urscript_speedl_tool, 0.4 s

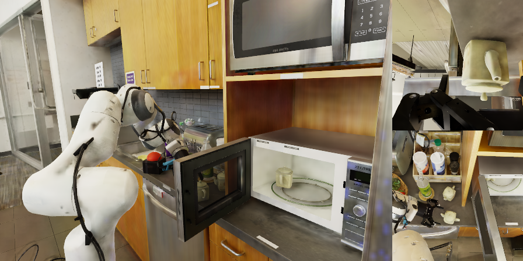R -28 435 1049, 37 60 -71, 88 2 48, 86. Camera 504, -1 19 98, 100 4 0

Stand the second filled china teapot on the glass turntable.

speedl(in_tool([0.003, 0.000, 0.044, -0.01, -0.14, 0.00]), a=5)
rq_move(1)
